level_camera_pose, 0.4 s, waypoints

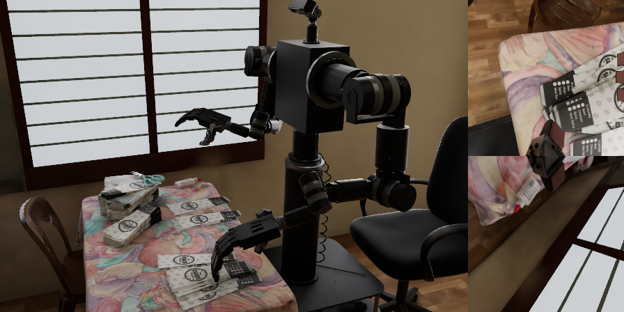R -179 718 2223, -87 38 -32, -35 0 94, 117, tips -37 84 168, 68 210 227, 65 238 202, 65 258 170. L 60 874 1362, -44 55 71, 51 -50 70, 117, tips -33 -92 163, 54 -217 211, 48 -243 186, 46 -261 153. Camera 957, 0 34 94, 100 0 0
R455680806413538468465500594117t500500500i500500500m500500500r500500500 L515718591456555571551450570117t500500500i500500500m500500500r500500500

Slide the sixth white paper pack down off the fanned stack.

Rt500500499r499500500 L515722591457556571550450570117t501500500
